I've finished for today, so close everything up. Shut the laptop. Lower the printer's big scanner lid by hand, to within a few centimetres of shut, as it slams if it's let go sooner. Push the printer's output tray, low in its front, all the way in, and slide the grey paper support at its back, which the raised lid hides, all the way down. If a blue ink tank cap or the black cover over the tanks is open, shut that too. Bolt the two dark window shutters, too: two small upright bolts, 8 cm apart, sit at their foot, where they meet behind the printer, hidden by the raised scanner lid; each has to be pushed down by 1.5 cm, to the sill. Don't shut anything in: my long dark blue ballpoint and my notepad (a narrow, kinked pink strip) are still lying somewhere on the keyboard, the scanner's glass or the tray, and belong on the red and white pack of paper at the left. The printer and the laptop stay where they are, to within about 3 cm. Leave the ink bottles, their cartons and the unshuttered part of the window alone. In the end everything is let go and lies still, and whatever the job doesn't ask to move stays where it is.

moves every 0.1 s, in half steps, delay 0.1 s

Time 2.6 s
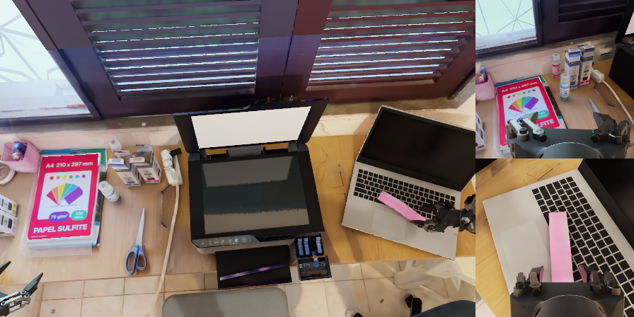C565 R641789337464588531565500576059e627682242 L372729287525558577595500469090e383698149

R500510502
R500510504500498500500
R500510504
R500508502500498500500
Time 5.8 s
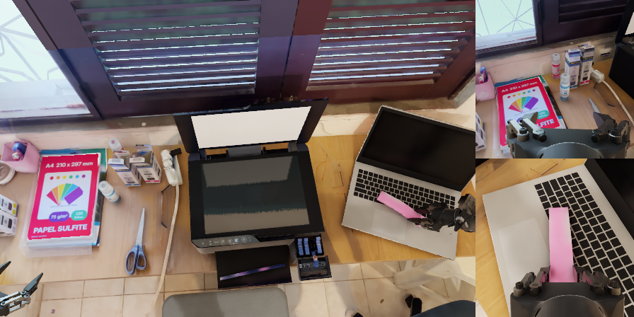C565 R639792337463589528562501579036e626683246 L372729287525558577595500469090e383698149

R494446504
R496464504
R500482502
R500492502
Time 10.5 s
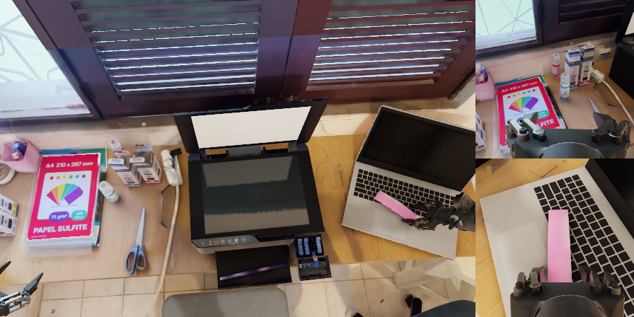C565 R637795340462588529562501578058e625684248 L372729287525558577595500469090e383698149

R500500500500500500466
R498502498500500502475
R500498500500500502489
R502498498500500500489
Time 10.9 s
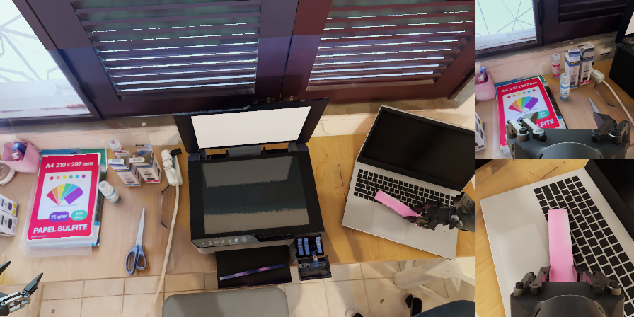C565 R637795340462588529562501578036e625684248 L372729287525558577595500469090e383698149

R502496500500500500489
R500484500
R498472500
R494452500
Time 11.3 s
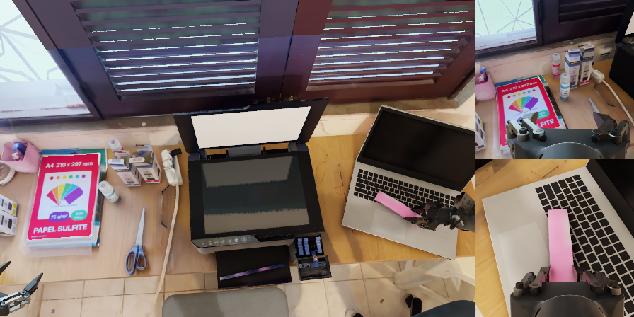C565 R637793339462588528562502578036e626683246 L372729287525558577595500469090e383698149

R490440499
R492448503
R494464504
R498482502
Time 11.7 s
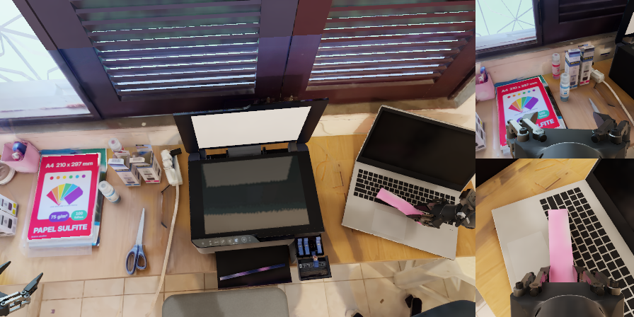C565 R636784338462588528562502578036e627681241 L372729287525558577595500469090e383698149

R498492502
hold
hold
hold
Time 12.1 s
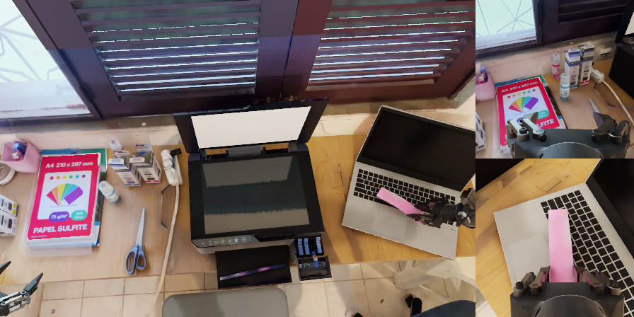C565 R635784338462588529562502578036e627681240 L372729287525558577595500469090e382698149

hold
R499476490500498500490 L521500509500508502469
R495452480500496500490 L543498517498514504469
R486412469502492502490 L588498534496528506478e448448531
R476386460504490502490 L616498543494538508494e428432554
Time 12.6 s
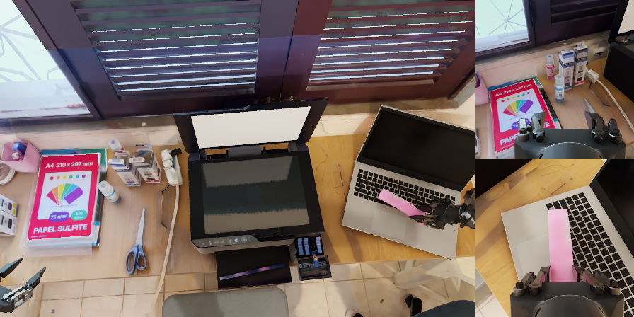C565 R634778335461588526560503580036e628681236 L377729290530559575593501463062e379696152

R456384473506488502490 L631498548491544509500
R435398482506484504490 L629496548493542510500
R404422498506480506490 L629496550495542510500e419460613
R385438509507480508490 L629496548495542510500e424458631
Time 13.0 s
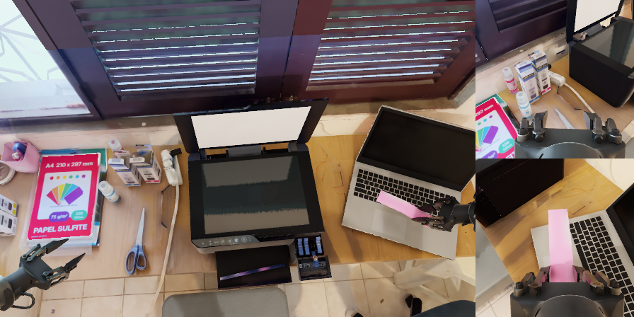C565 R624758329457587524552503585036e629681225 L403728300546565561578504437060e363687169

R371450514505476508490 L629496548493542510500
R367452516505476508490 L627496548493542510500
R363458515503476508490 L623494552495542510500
R363462513504478506490 L621494552493542510500
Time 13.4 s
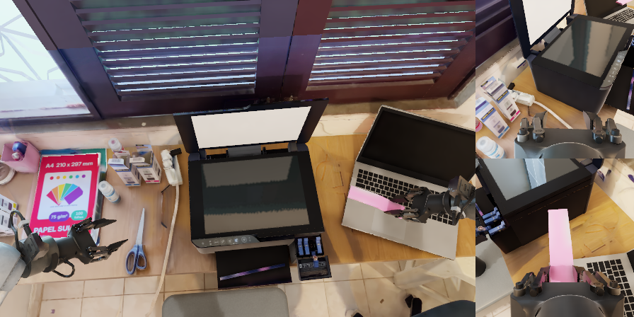C565 R596747332448583519537502593036e629681226 L432728311558571540552505415060e350680205

R361470507504480504490 L621494552494540508500
R358472503502480502490 L617496551495538510500
R358482495500480498490 L613500545495536510500
R358486491502482496490 L610504543496532508500
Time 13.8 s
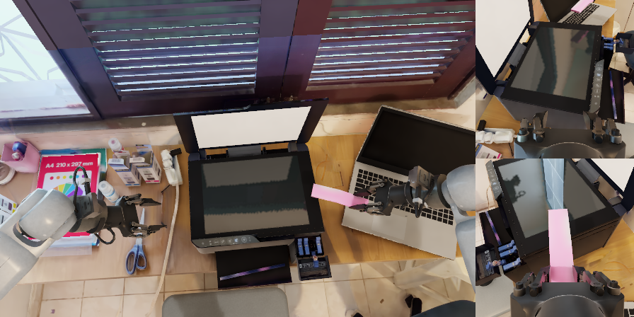C565 R569742333445582513526502597036e628680233 L458727320562576519525504403060e353673241

R357492483500484494490 L604510537496528506500e564442630
R355496479498484494490 L600516528496524506500e571436615
R353498479499482492490 L589520524498520508500
R355500477499484492490 L589522518498518506500
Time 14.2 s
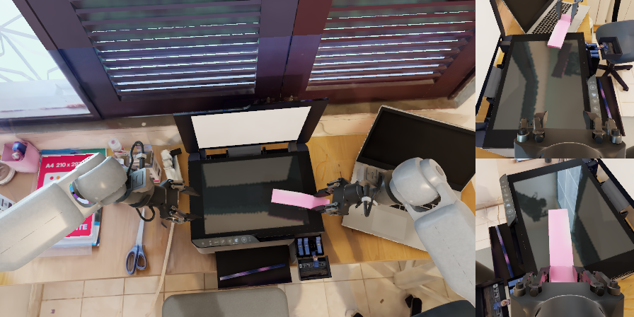C565 R542741330448585508518502598036e626677244 L479729326561579505506502400060e366664266

R361498477501484492490 L583524513496516504500
R373500478501486492490 L578524509498514502500e572462563
R411498486500490494490 L554516509498508502500e556456540
R452496493501492492490 L525512510500504504500
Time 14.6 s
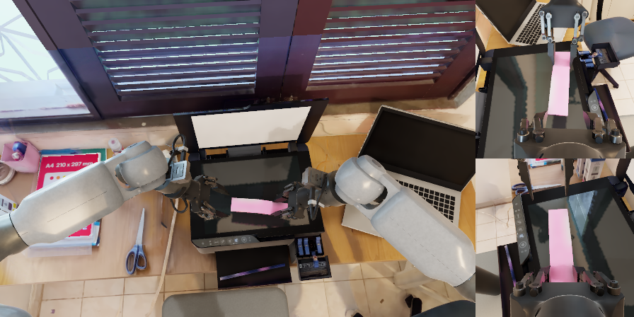C565 R520741326450587504512502599036e622671257 L494733326560580498496500400060e378660279

R478498499 L509504509
R492500499 L504502502e508488502
Le504490500
hold
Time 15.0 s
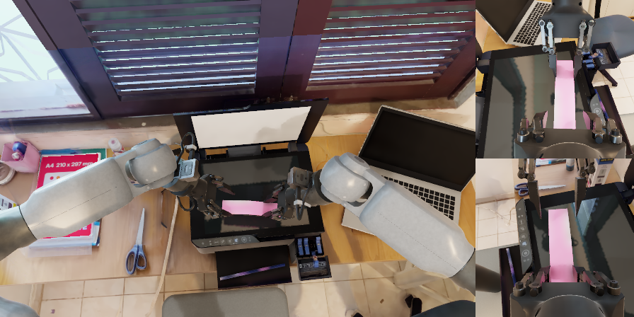C565 R515741326452588503509502600036e619664262 L496734327559581497495500400060e382657281

hold
hold
L504504500
L508508499
L516518495
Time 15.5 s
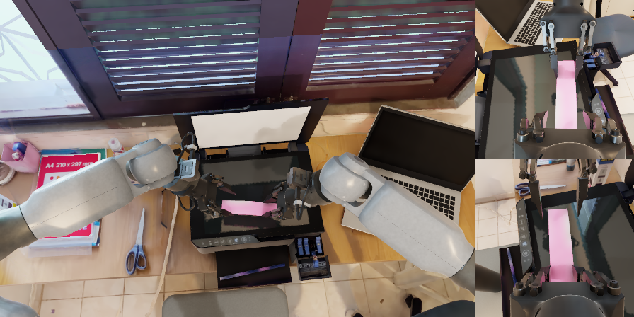C565 R515741326452588503509502600036e619664262 L497735328559581498495501400060e383655282

L524524494e527478514
L524524494e531470514
L516524499
L512516501
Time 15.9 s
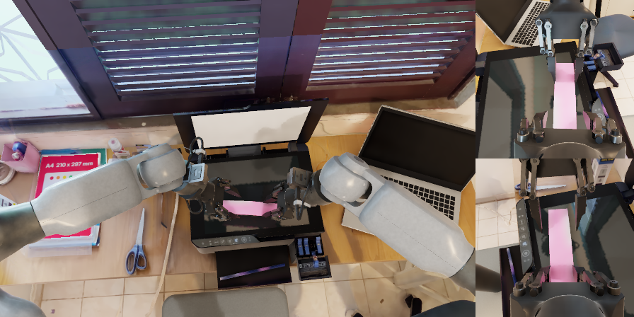C565 R515741326452588503509502600036e619664262 L501739327559581497495500400060e386653284

L510512497
L504506498500500500465e512482503
L502502498500500500465e510480501
L498500500500500502475
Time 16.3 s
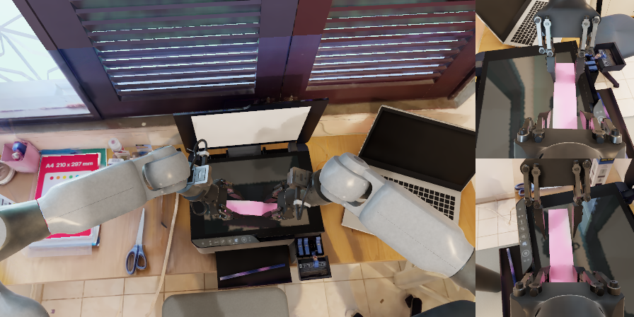C565 R515741326452588503509502600036e619664262 L503740327559581497495500400036e388652285

L500500500500500500490
L500500500500500500489
L500500500500500500490
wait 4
R502496498500500500521
R502492498500500500521
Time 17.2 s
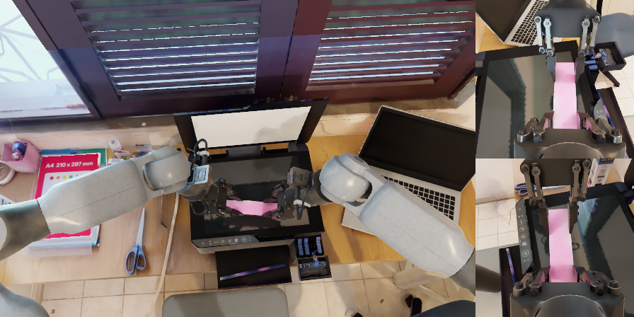C565 R515741326452588503509502600039e619664262 L503740327559581497495500400036e389651285

R508484499502500500517
R512478499502500500505 Le512476499
R524462500e508478474 L478496497500496500490e493470484
R536450502e510476469 L452492497500492502490
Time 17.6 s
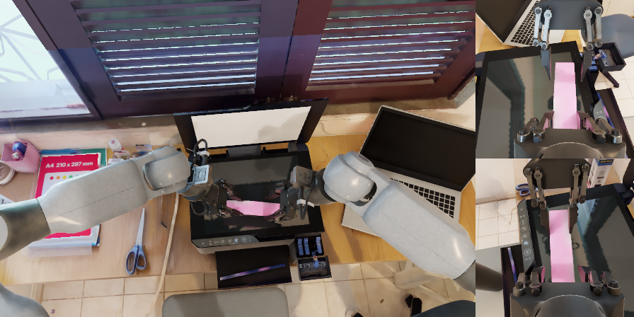C565 R518737324453588502508502600056e620663258 L501740327559581498496501400036e387649282

R569456518506508496500 L412486490500484500490
R596472528512514493500 L385482485500480498490
R614482531513518491500 L369480482498478500490
R618486531513520491500e524520429 L371480478498480500490e420488395
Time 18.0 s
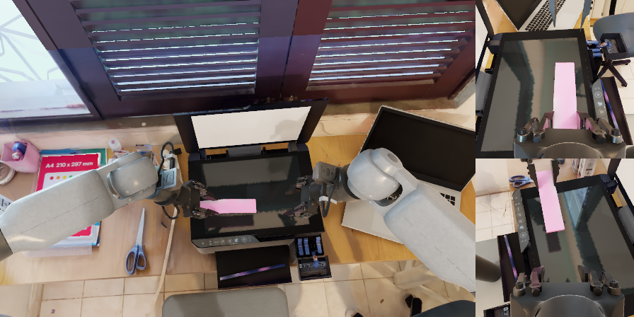C565 R535731328458590510515496599056e624663249 L479737326558581506510500400036e373647267

R622486534515520491500 L373480482500478498490e429492389
R622484534515518491500 L371484484500476498490
R618484533515518491500 L373490486498476500490
R618486533515518491500 L374494492498474500490
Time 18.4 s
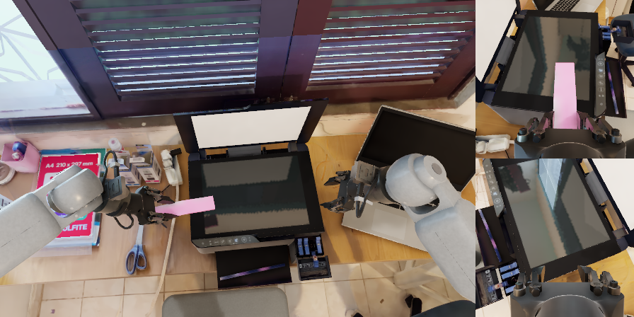C565 R558730334468592522525486596056e627670239 L455734323557581515524501403036e360649248

R608488529512518493500 L376498498500472498490
R599490526512516495500 L376502500500472498490
R569492520510512497500 L373508504500470498490e474550410
R541494513506508498500 L373512512500468498490e481556419
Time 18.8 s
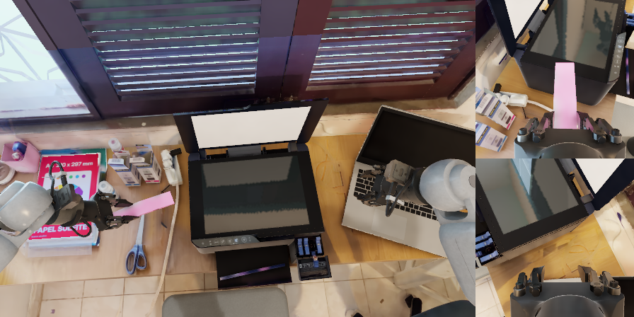C565 R581728340478592533535476590056e628682233 L425734323552581527545501411036e351661226

R518498505 L371518514500466498490
R504498502 L373520516500464496490
L373522516500464496490
L371524518500464498490
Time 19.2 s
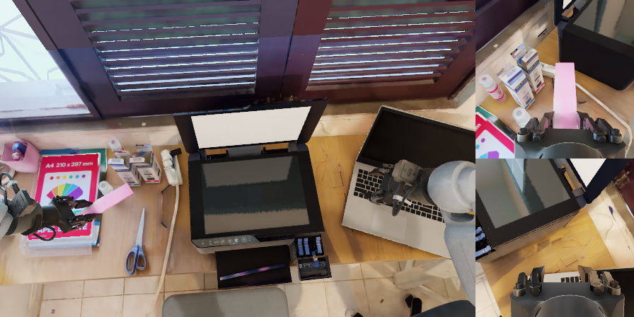C565 R583728340479592534536475590056e628684232 L398739326543581539566501425036e348674213

L376526520500466498490
L380528521500468498490
L392536523500472498490
L402544528502474498490
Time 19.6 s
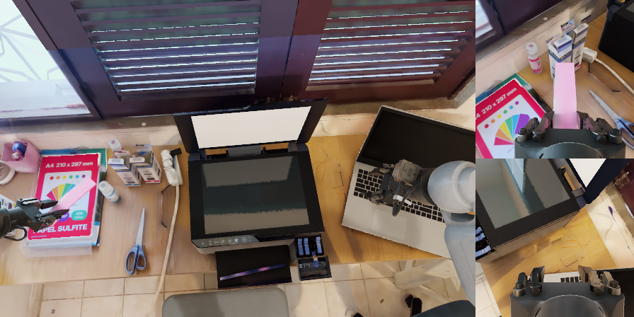C565 R583728340479591534536475590056e628684232 L374745331534581548581501442036e348681209

L418556531500480498490
L428560534498482500490
L434568534498486502490
L442576534498488500490
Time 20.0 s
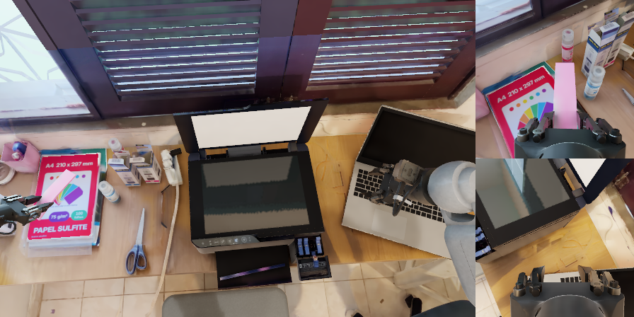C565 R583728340479591534536475590056e628684232 L360755339528580553588501452036e349673216

L450582537496488500490
L455584539496490502490
L461582544498494502490
L461582544500494502490
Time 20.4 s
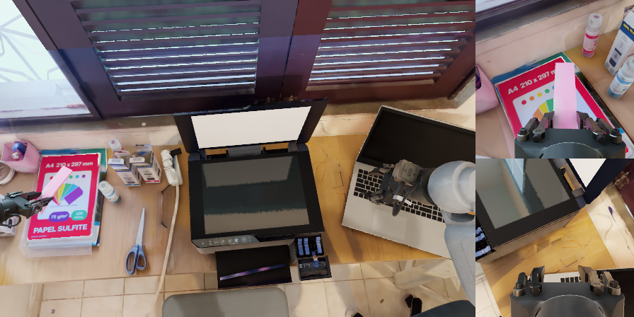C565 R583728340479591534536475590056e628684232 L352771347526581553591499458036e351667234

L459582546500492502490
L459582546498492502490
L468568536500494502490
L474554524
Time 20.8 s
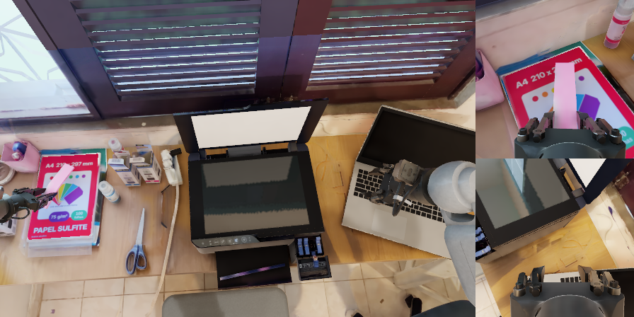C565 R583728340479591534536475590056e628684232 L347785355523581554592500461036e355670249

L485538511
L494528506
L498514504
L500508504
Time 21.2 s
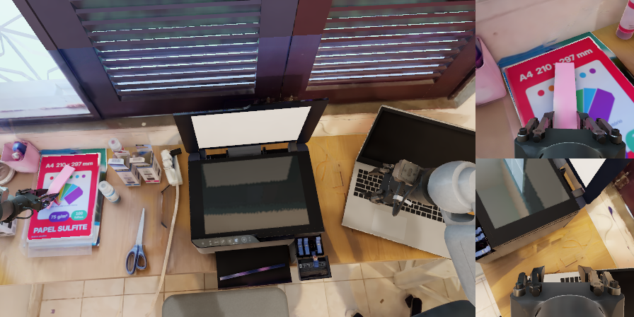C565 R583728340479591534536475590056e628684232 L344793357522581554593500462036e358676255

L502500506502500500520
L502500504500500500520
L502498504500500498515
L502498504
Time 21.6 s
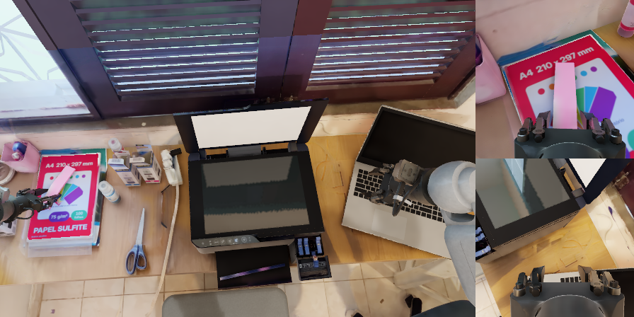C565 R583728340479591534536475590056e628684232 L344794357522581554593500462054e358676256

hold
L502498504
hold
hold
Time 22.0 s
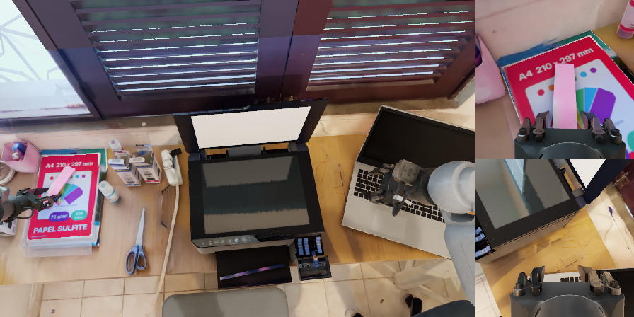C565 R583728340479591534536475590056e628684232 L344794357522581554593500462054e358676256

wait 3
L502478496
L505456490
L517422481
L532404470
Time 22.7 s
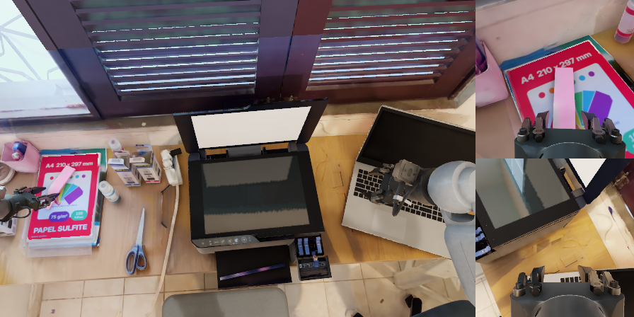C565 R583728340479591534536475590056e628684232 L344786355521582554593500463054e355672249

L567414458
L594436446
L618456433
L626458436
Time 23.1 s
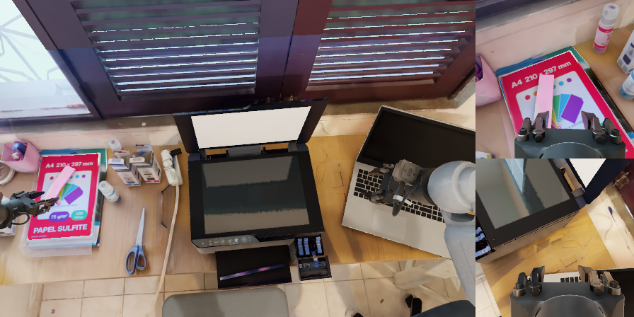C565 R583728340479591534536475590056e628684232 L357772344520582554593501464054e350669229

L630464434502508496500
L628466436502512498500
L628470436500518498481
L628472438502522498481
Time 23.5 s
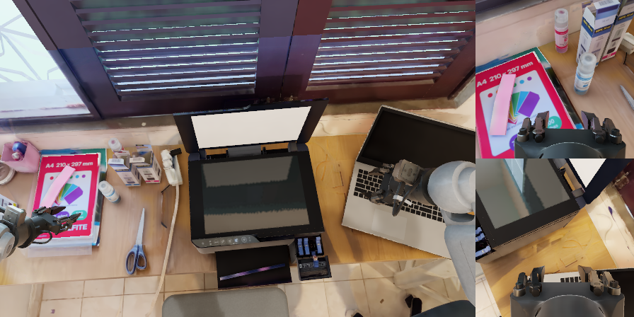C565 R583728340479591534536475590056e628684232 L378768332523582552591500459051e348678211

L624478440502528500486
L624488434498532502500
L621494431498538504500
L621500429496544504500
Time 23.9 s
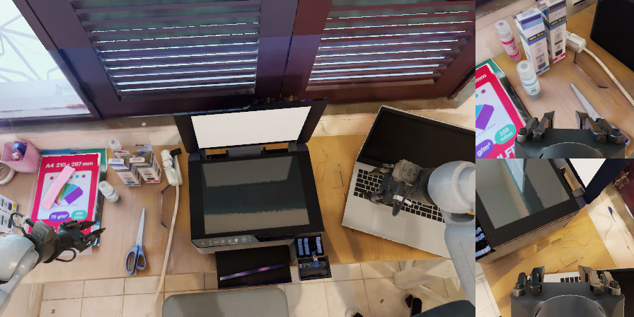C565 R583728340479591534536475590056e628684232 L404764317533583545579502439035e349683205

L621502429496544502500
L621502431498546504500
L623506430498546504500
L621504431496544504500
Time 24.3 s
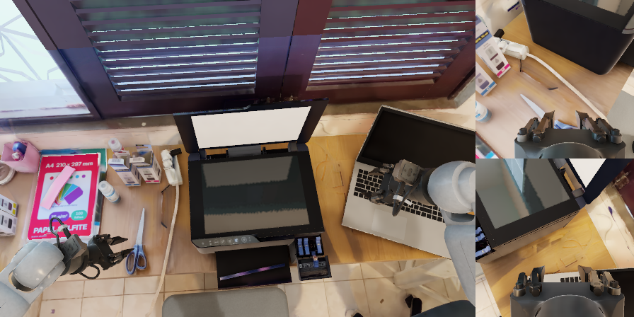C565 R583728340479591534536475590056e628684232 L425764306542584533559502420035e348680210

L620506435496540504500
L622506442498538502500
L622510448498532502500
L621512454498528502500
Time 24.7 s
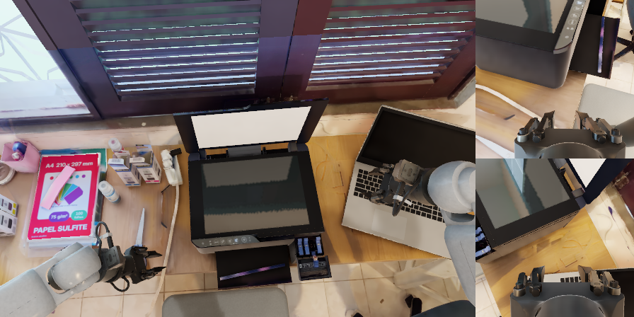C565 R583728340479591534536475590056e628684232 L452766293548586518534501406035e351672233

L624512466498524502500
L626512476498518502500e578464665
L627514490500510502500e596474662
L624518500
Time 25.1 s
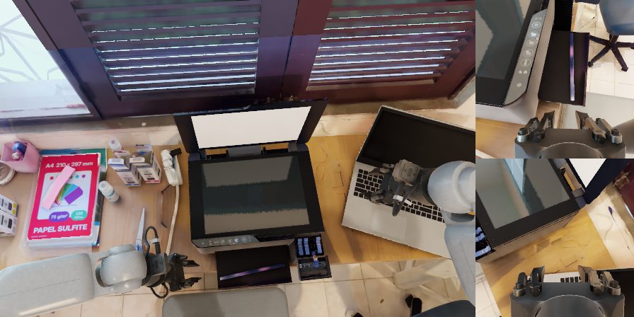C565 R583728340479591534536475590056e628684232 L475768289549587511523500403035e362666260

L624520504
L622522506e621508612
L597538512e615500589
L573552517
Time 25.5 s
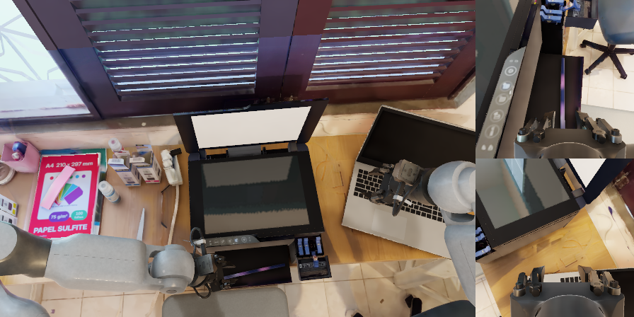C565 R583728340479591534536475590056e628684232 L502773289549586511521500402035e386669287

L547562517
L537562512e566514534
L521546513e553496523
L507530510
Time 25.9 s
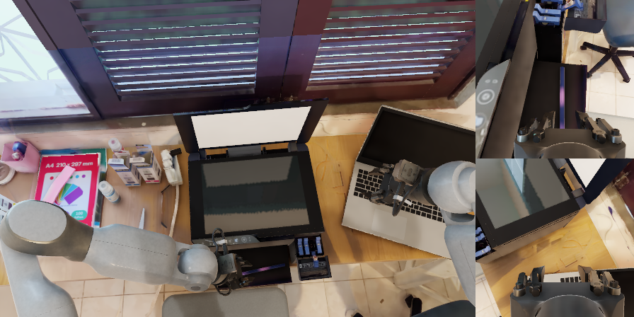C565 R583728340479591534536475590056e628684232 L511785291549587510521500402035e400672295

L501512508
L502504502
hold
hold
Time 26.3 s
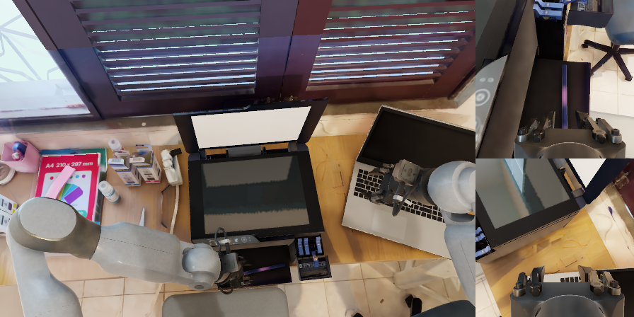C565 R583728340479591534536475590056e628684232 L511787292548587511521500402035e403672296

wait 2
L500502500
L500506500
L498508500
L498510500e512490503
L498510500e514488505
L496508502
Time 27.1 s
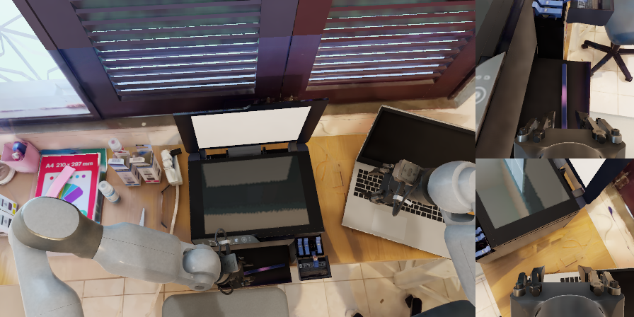C565 R583728340479591534536475590056e628684232 L511788292549587511521500402035e404672297

L496508502
L498510500
L498512498500502500500
L498510498
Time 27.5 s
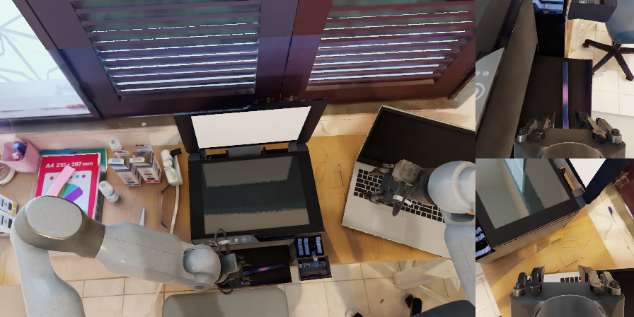C565 R583728340479591534536475590056e628684232 L511790293549587511521501402035e405672297

L498508500
L498508498
L498508498
L500508498
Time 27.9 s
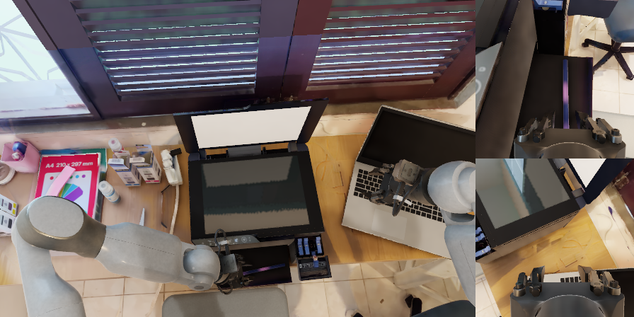C565 R583728340479591534536475590056e628684232 L510791292549587511521501402035e405672297

L500510500
L500500500
L500500500
hold
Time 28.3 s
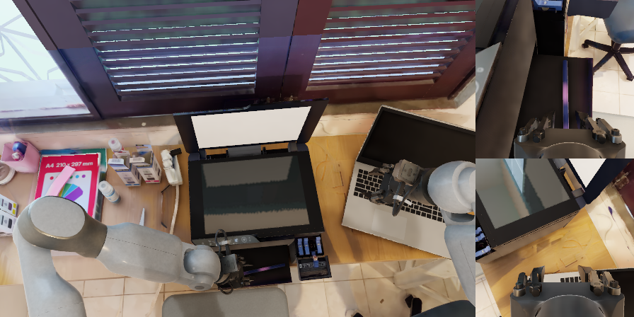C565 R583728340479591534536475590056e628684232 L511791293549586511521501402035e405673297

hold
hold
L498500500500500500466
L498500500500500500466
